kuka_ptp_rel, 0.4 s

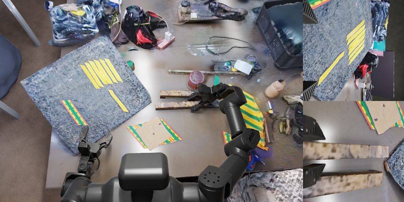R joints -50 -45 48 -50 -9 -9 82, 532 -286 33, -1 57 -82, 100 2 0, 51. L joints 48 13 11 -143 15 16 -3, 373 242 138, 95 -12 -28, -13 -99 0, 108. Camera -18 -29 1301, 41 -1 -91, -3 -100 0

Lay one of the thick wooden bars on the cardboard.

R: PTP_REL {A1 -0.22, A2 0.59, A3 0.14, A4 1.18, A5 0.07, A6 -0.81, A7 0.23}
R: GRIP(0.0)
